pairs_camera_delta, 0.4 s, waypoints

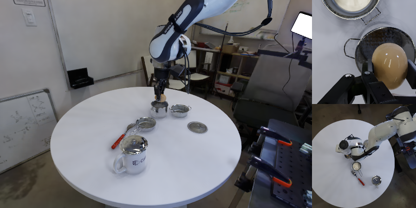R 21 -34 833, -4 88 47, -37 43 -83, 45. Camera 463, 5 -88 -47

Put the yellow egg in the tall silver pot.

position x=-5 y=+17 z=+12 rotation rx=-0.3 ry=-0.1 rz=+0.6 grip=-41
